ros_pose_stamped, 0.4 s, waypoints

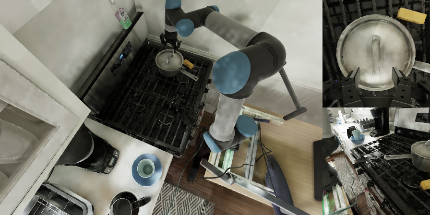R 538 -321 234, 0 0 -100, -99 13 -1, 50. Camera 297 397 967, 16 -39 -90, -92 -39 0
pose: {position: {x: 0.5380, y: -0.3214, z: 0.2338}, orientation: {x: -0.658, y: 0.753, z: -0.003, w: 0.001}}
gripper: {position: 0.0501}

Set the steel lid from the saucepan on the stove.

pose: {position: {x: 0.5383, y: -0.3272, z: 0.1783}, orientation: {x: -0.659, y: 0.752, z: 0.000, w: -0.001}}
gripper: {position: 0.0502}
